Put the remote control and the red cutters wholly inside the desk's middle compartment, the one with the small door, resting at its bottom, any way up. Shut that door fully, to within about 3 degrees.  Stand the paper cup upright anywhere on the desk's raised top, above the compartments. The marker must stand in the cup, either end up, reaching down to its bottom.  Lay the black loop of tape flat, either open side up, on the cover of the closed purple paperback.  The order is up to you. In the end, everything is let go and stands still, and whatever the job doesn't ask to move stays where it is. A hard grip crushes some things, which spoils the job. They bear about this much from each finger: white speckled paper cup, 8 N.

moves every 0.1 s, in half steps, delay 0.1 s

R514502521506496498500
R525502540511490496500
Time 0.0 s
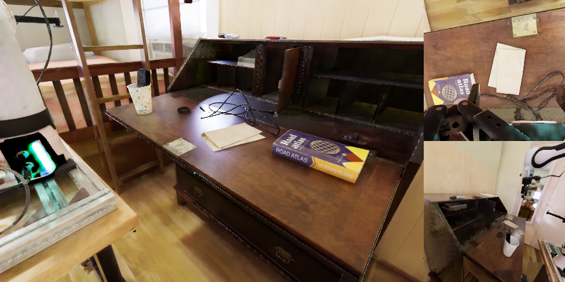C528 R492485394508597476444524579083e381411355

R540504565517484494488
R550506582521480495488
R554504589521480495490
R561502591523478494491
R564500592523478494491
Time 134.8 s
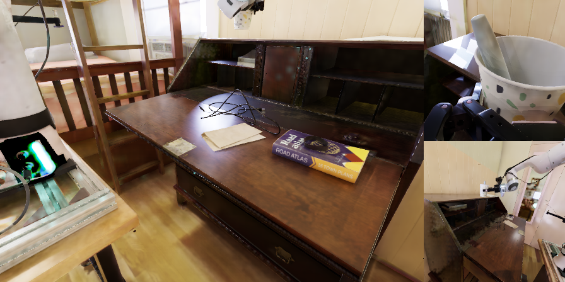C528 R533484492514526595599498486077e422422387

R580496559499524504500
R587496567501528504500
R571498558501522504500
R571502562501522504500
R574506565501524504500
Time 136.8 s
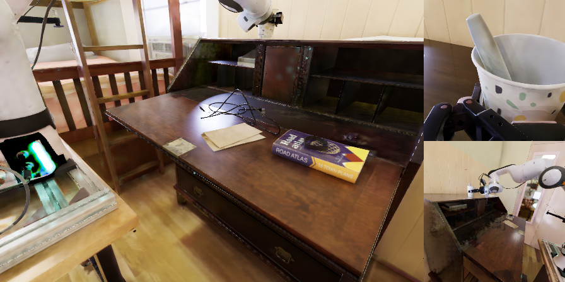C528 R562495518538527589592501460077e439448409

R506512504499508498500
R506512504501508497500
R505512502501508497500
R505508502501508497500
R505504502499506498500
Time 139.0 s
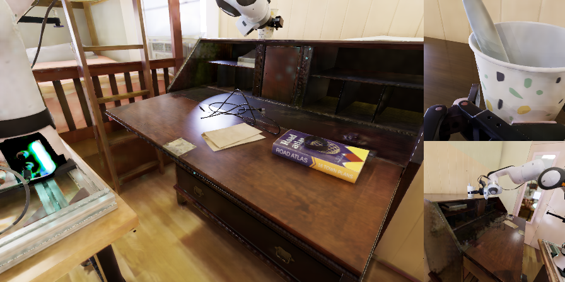C528 R563497518541526587590500457083e439449410

R475500464
R468500452
R460494440
R453490434
R445480422
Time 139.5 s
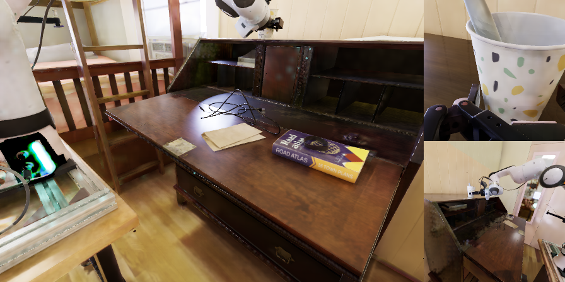C528 R562499514543526586589499455083e437446408

R437472412503494501500
R434440415503494503500
R434412419503494503500
R436404433503492503500
R437410446501490504500
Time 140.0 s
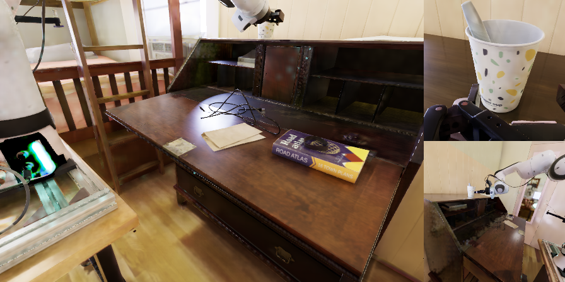C528 R558489501545526585589498454083e432435401

R446444462502490506500
R453474476501492508500
R461498484501492508500
R467506490500492506500
R470506493500492506500
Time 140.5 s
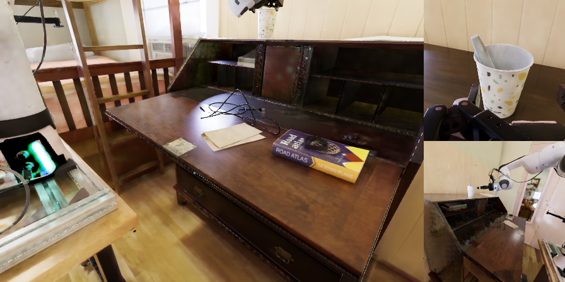C528 R555482497545525586589498454083e427429396

R471500495502492506500
R475496494502492506500
R483494493501496504500
R491494493
R497498497
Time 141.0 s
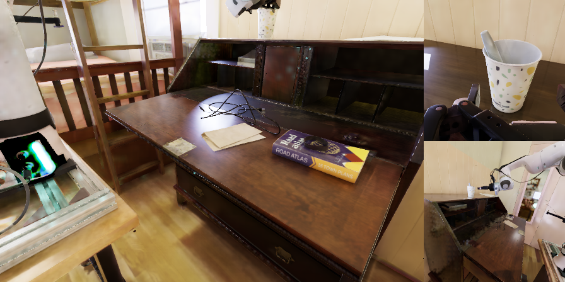C528 R551482496542526587590500457083e426427395

hold
R503502503
R503502503
R505502502
R505502502
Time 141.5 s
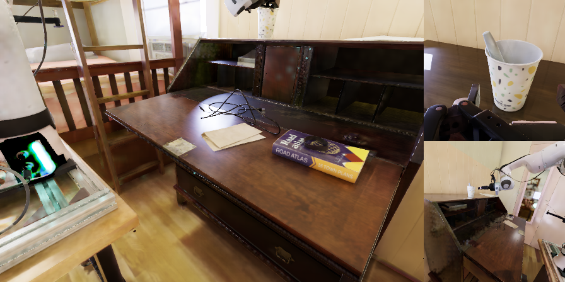C528 R550482496541526587590500457083e425427394

R505502502
R505502502
R505502502
R505502502
R505502502
R505502502
R505502502
R505500502
R505500502
R505498502
R504498501
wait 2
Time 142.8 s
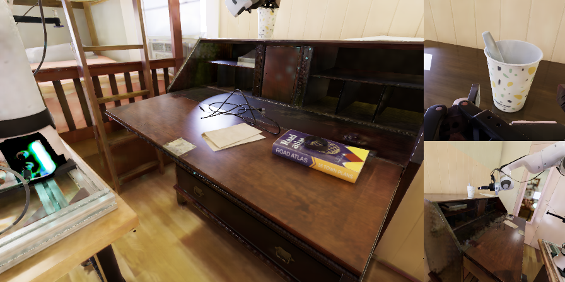C528 R551482496541526587590500457083e426427394

hold
hold
hold
hold
hold
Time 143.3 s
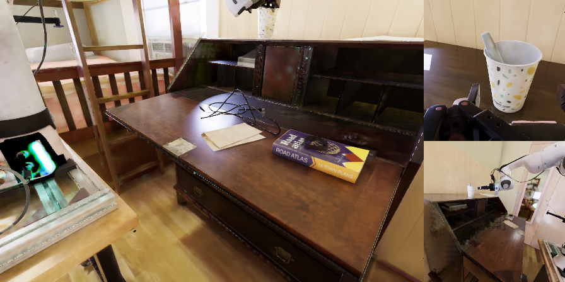C528 R551482496541526587590500457083e426427394

hold
hold
hold
hold
hold
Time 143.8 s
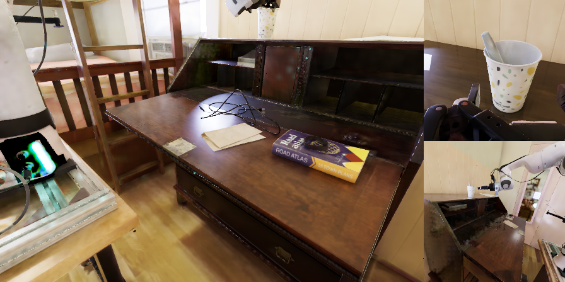C528 R551482496542526587590500457083e426427394

hold
hold
hold
hold
hold
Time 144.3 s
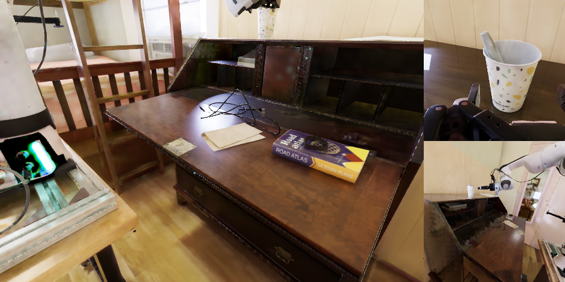C528 R551482496542526587590500457083e426427394

done
